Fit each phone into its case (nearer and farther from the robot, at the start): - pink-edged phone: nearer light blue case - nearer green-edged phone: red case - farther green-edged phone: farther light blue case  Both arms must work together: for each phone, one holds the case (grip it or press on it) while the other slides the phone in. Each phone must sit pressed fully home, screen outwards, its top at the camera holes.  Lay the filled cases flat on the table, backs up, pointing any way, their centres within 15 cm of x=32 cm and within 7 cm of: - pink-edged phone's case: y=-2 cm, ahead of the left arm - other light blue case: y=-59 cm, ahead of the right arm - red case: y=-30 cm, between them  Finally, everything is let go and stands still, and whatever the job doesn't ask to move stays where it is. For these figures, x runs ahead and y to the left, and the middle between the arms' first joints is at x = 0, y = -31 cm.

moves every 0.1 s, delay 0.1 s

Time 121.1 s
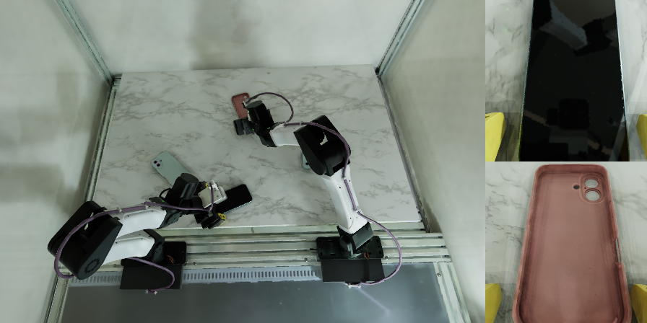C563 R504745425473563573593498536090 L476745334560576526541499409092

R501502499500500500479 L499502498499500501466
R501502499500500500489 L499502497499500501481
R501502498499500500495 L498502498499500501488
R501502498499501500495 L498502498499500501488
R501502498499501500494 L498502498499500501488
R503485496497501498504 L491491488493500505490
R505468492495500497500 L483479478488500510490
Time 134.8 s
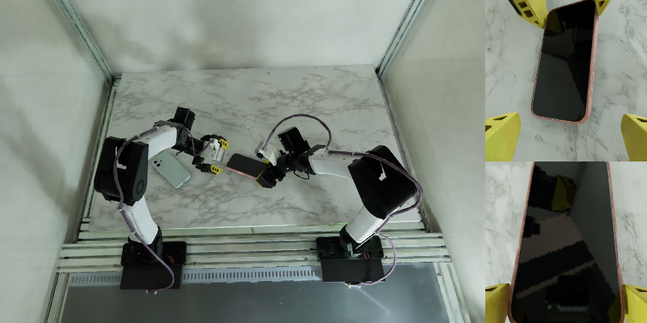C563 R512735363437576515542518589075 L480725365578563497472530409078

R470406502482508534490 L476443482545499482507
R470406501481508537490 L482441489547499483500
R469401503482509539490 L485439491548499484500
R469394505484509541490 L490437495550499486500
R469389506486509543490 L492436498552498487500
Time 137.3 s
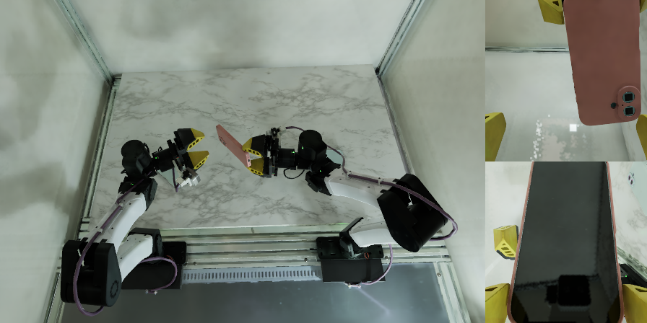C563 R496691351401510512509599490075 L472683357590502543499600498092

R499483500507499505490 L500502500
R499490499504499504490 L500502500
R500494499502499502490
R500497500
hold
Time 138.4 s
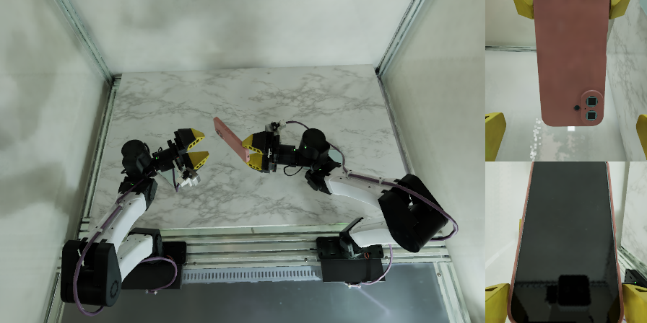C563 R496685351401503511503600500075 L472683357590503543499600497092

R500502501
R500502501
R500502501
R500502501
R500502501 L510495507502502498500
R500502501 L520490514504503496500
R500502501 L529494518502507496500
R500502501 L531497520498507497500
R500502500 L520492514500504497500
R500502501 L510486507503502497500
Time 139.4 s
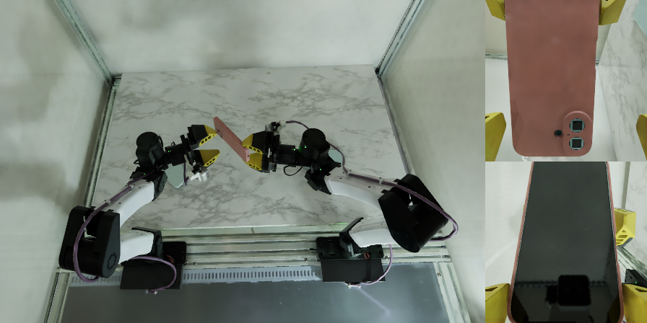C563 R496685352401503511503600499075 L480687361593504535498600492092

R500502500 L503487504503500497500
R500503500 L502489503502500498500
R500502500 L502490503
L502490503
L507492507501498498500
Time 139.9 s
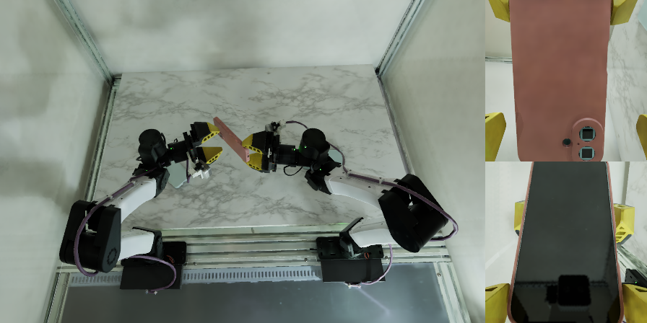C563 R496685352401503511503600499075 L482685362594503535499600494092

L511495510501496499500
L516499507500498499500
L518499504500500500500
L512499502
L505498502
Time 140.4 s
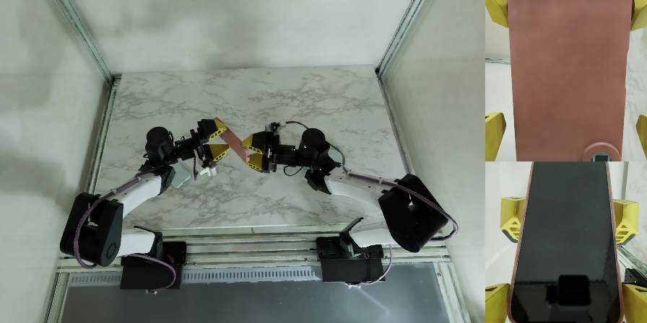C563 R496685351401503511503600498075 L487685364594502534500600494092

L500499503
L500500502
hold
hold
hold
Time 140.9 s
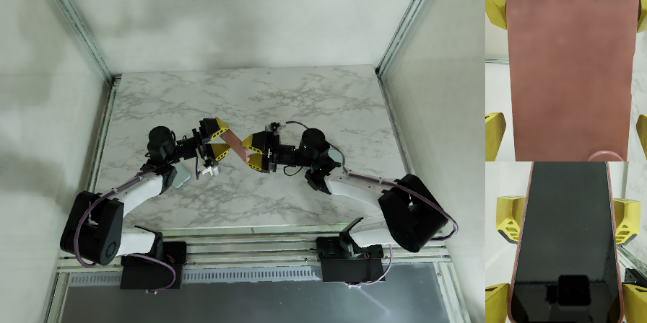C563 R496685351401503511503600498075 L488684364594502535500600494092

hold
hold
L500500500500500500468
L500500500500500500468
L500500500500500500482
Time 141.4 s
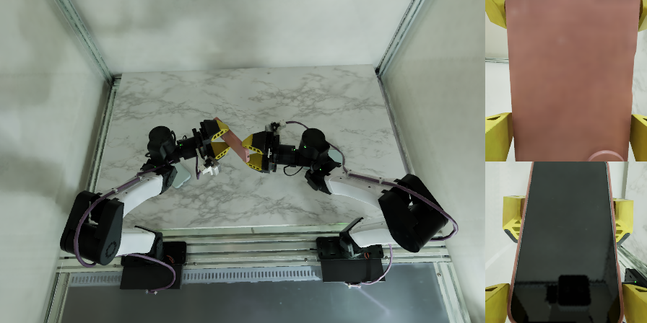C563 R496685351401503511503600499075 L488684364594502535500600494076

L500500500500500500486
L500500500500500500486
L500500500500500500486
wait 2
R500501500500500500519
R500501500500500500519
R500501500500500500514
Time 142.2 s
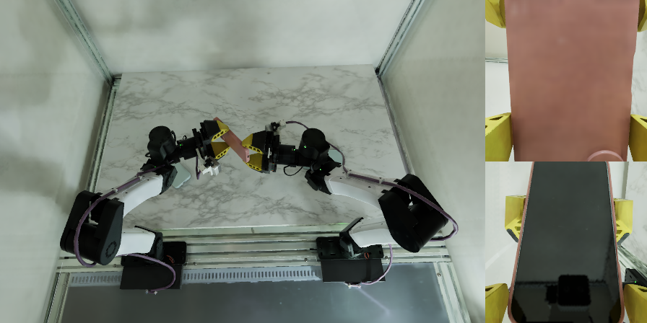C563 R496685351401503511503600499086 L488685364594502535500600494075

L500498499
L500497499
L500498499
R507503496499498500500 L497502496499501501490
R514504492498495499500 L494506493497501502490
R534506485496495498500 L488524490488498509490
R552510479494495497500 L483540487480495516490
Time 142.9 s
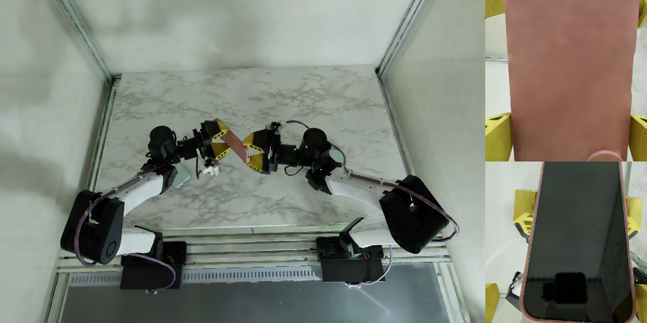C563 R497684351400502509502600500093 L488686364594504535499600491075

R556509476495499498500 L486552490473493524490
R548511474495500498500 L491557495470491528490
R529518480492499497500 L498553500469492530490
R515521489491499496500 L503548500469493530490
R505523497489499496500 L504552499467494531490
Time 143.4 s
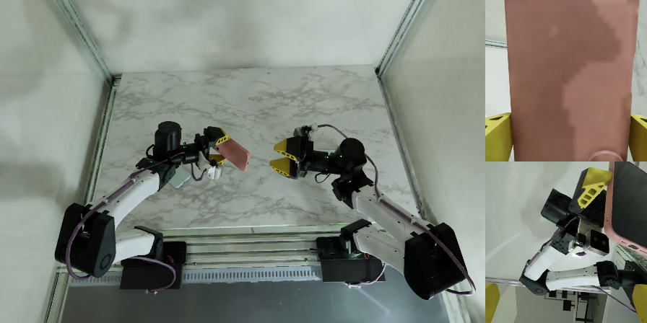C563 R516678344401497512498600508093 L486699363585539537477589460075

R503524499488499496500 L503554497466494532490
R503523500489500496500 L501553494465494531490
R503522501489500496500 L501550492465493530490
R502522501490500496500 L500548491463492530490
R502522501490500496500 L500547489462492530490
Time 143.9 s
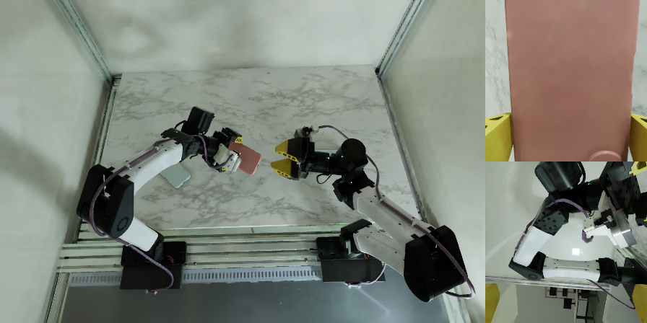C563 R516679343401498511499600507093 L492715367560577519453554430075

R502519500491500497500 L501545489463492529490
R501513501493500498500 L501545488463492529490
R500507501496500499500 L505545492470494522490
R500503501 L508545497478496516490
L501540491484497510490
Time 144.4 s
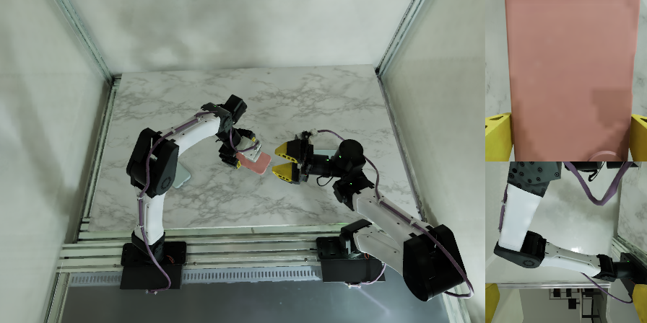C563 R517684343401502511502600499093 L499732373534594494449513415075

L496534486487498506490
L492522483489499504490
L492515483490500503490
L493512483491500502490
L493512484491500502490
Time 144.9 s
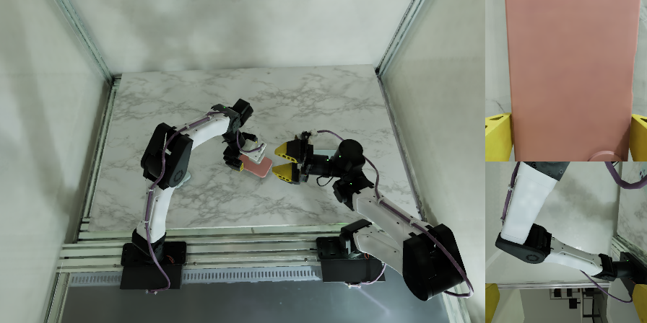C563 R517685343401502511502600498093 L500740373529595489450505413075

L493512484491500502490
L493512484491500502490
L493511483491500502490
L493510484491500502490
L494507486492500502490
L496503489494500501490
L498500492496500500490
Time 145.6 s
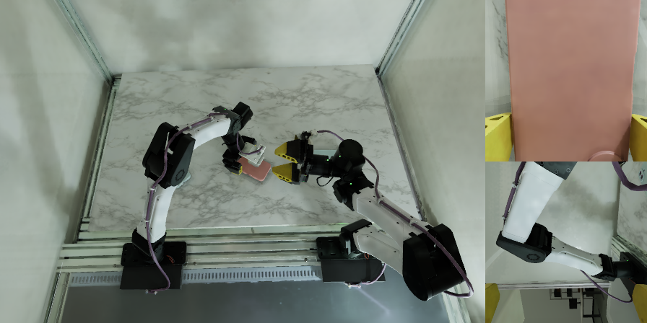C563 R517685343401502511502600498093 L498743371527595485450500413075

L499499495
L500498498
L500498500
L501498500
L501498501
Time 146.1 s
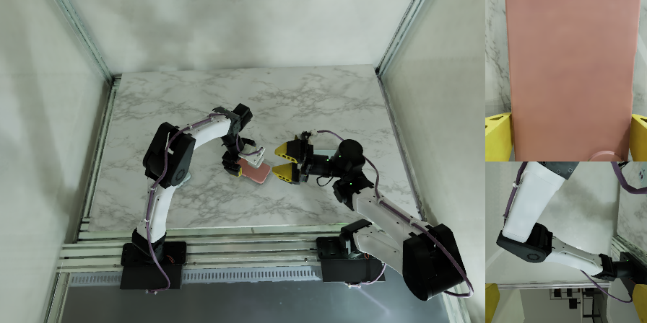C563 R517685343401502511502600498093 L498743369527595481450497413075

L501498501
L500498502
L500498502
L500498501
L501498501
L501498501
L500498501
L500498502
L500498501
L501499501
hold
L501501503501500499490
L502503504502500499490
L502509504
L502515503
L501516502
L500516500500500500490
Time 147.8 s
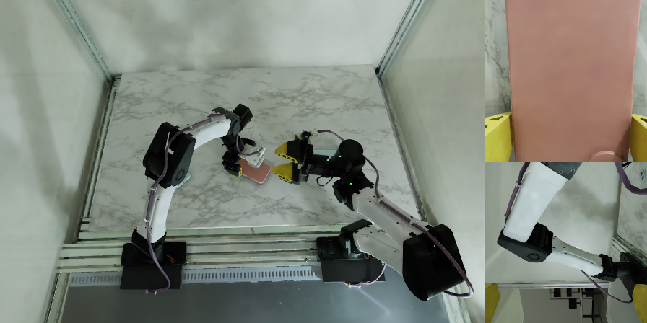C563 R517684343401502511502600498093 L498744369527595482450497413075

L501513501500500500516
L501511502500500500516
L501511502500500500513
L501511502
L501511502
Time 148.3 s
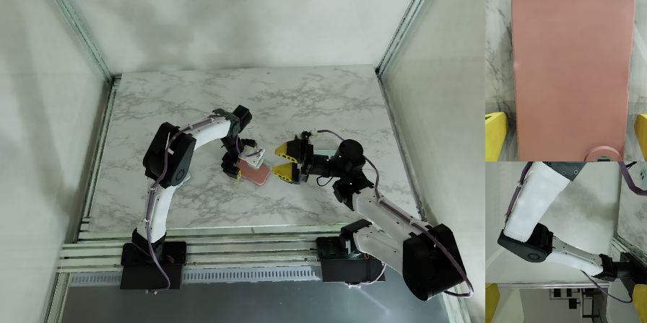C563 R517684343401502511502600498093 L498745369527594481450497413089

L501511502
L497503497498500502500
L493494491496500504500
L489472493496501504500
L485453495496501504500
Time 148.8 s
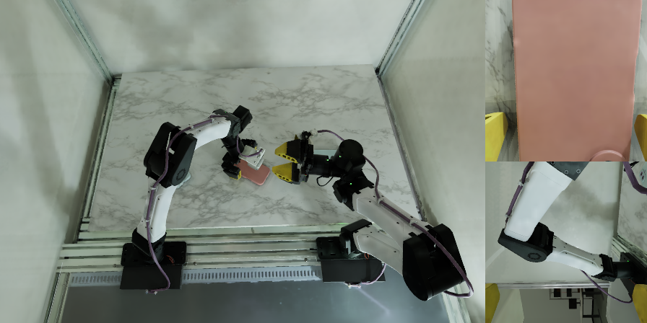C563 R517684343401502511502600498093 L498745369527594481450497413089

L488448504499501501500
L489450512503500498500
L491461508504501498500
L493470503503501498500
L497476499503502498500
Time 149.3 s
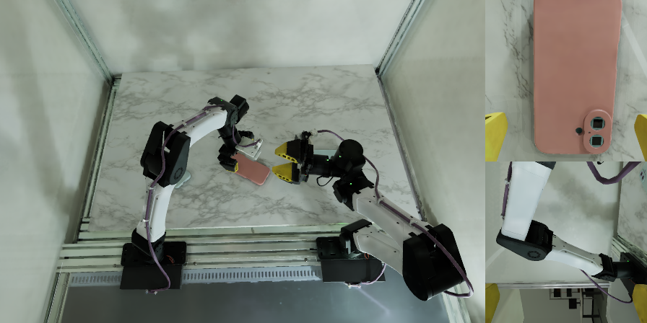C563 R517684343401502511502600498093 L495736371526594480452494412089

L498478499503503498500
L498478500503503498500
L499478500503503498500
L499480501503502498500
L499486501503501499500
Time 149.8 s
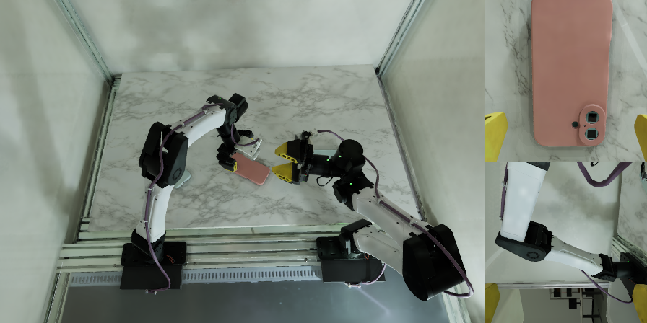C563 R517684343401502511502600498093 L495733371526594480451495413089

L499494500
hold
L499504500
L500504501
L500504501
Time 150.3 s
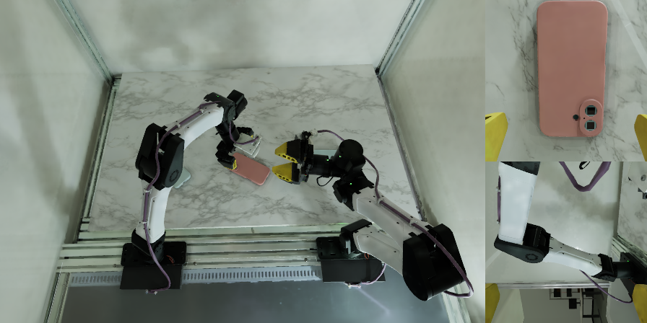C563 R517684343401502511502600498093 L495729371527594482450498413089

L500504501
L500504501
L500503501
L500503501
L500503501
L500503501
L500503501
L500503501
L500503501
L500503501
L500503501
L499503501
L500503501
L500503501
L500502501
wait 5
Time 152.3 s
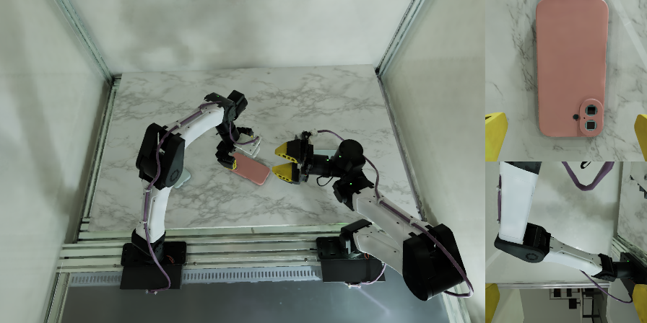C563 R517684343401502511502600498093 L495730371527595482450497413089

hold
hold
hold
hold
hold
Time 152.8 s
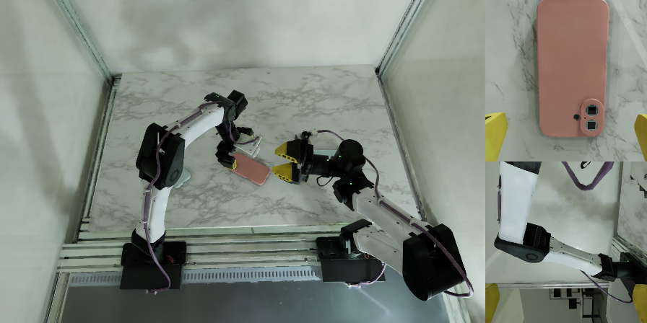C563 R517684343401502511502600498093 L495730371527595482450497413089

done
